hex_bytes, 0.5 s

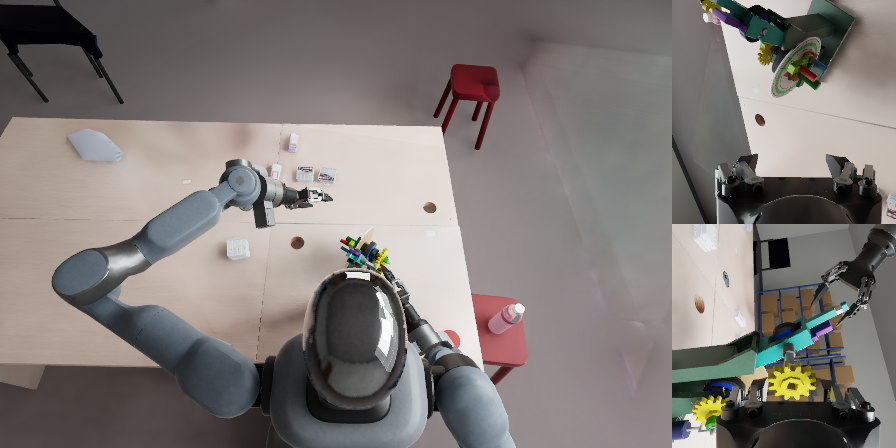R 138 1005 452, -44 7 90, 9 -99 12, 52. L -32 930 638, 62 71 35, -78 61 14, 75. Camera 1247, 1 85 52, 100 -1 0

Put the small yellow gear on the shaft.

83C81086F800800800E6D800800800800800800436
